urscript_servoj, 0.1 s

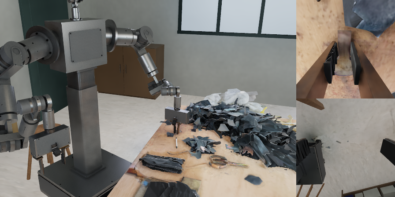R joints 120 -59 -71 -102 10 139 -8, 475 -543 210, -1 -3 -100, -1 -100 3, 96. L joints 64 68 -53 -83 -27 98 34, 497 391 18, 0 0 -100, -99 -14 0, 17. Torso joints 102. Base. Camera 1465 -1103 910, -59 73 -34, 77 63 0
servoj([2.1024, -1.0283, -1.2454, -1.7744, 0.1691, 2.4327, -0.1311]) # right
rq_move(0) # right
servoj([1.1241, 1.1892, -0.9204, -1.4473, -0.4697, 1.7050, 0.6017]) # left
rq_move(210) # left
set_torso([0.102])
set_base([0.000, 0.000, 0.0000])

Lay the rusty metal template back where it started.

servoj([1.1241, 1.1906, -0.9172, -1.4378, -0.4686, 1.6953, 0.6051]) # left
rq_move(228) # left
set_base([0.000, 0.000, 0.0007])
